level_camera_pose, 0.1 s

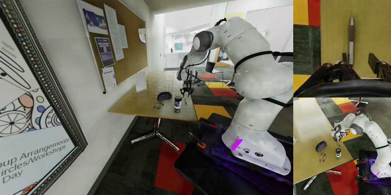R 407 518 991, -1 100 0, -98 -1 22, 45. Camera 590, -3 45 89, 100 7 0
R602629498499600500402499522045

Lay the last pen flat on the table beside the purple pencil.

R603629498500600500402500520044
